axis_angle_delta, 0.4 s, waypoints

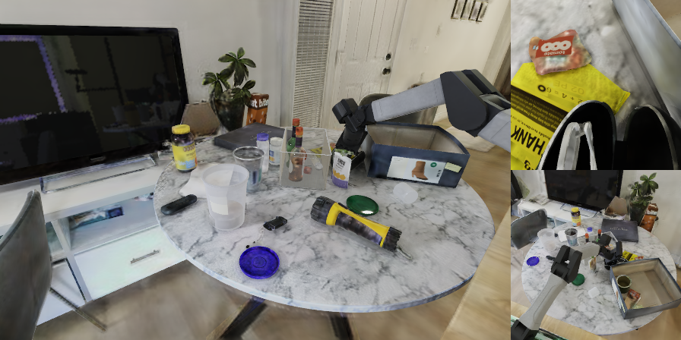R 612 -190 37, 39 -64 -66, -92 -30 -25, 1. Camera 161 615 433, 68 -57 -46, -64 -76 0

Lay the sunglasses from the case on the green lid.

position: -0.5 0.4 3.2; rotation: 0.19 0.98 0.00 0.7; gripper: 0.0
